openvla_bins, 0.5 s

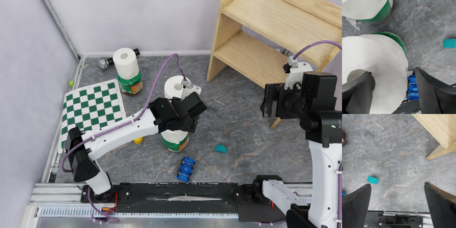R 331 -29 713, -2 -34 94, 100 -7 0, 77. L 49 27 840, 23 -13 97, 94 30 -18, 55. Camera 951, -3 -49 -87

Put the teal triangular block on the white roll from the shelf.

128 128 128 128 128 128 220 131 114 100 129 130 128 199
